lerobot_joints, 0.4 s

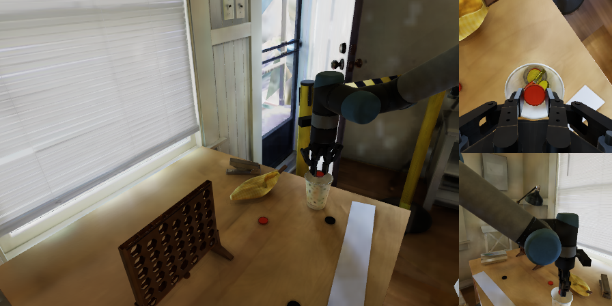R joints -223 -63 99 -127 -90 5, 535 -322 139, 0 0 -100, -75 -66 0, 28. Camera 402 486 633, 43 -77 -47, -88 -46 -6
{"j1.pos": -223.5, "j2.pos": -62.7, "j3.pos": 99.3, "j4.pos": -126.7, "j5.pos": -89.8, "j6.pos": 5.4, "grip.pos": 33}

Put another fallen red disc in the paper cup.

{"j1.pos": -223.5, "j2.pos": -60.8, "j3.pos": 100.3, "j4.pos": -129.5, "j5.pos": -89.8, "j6.pos": 5.4, "grip.pos": 5}
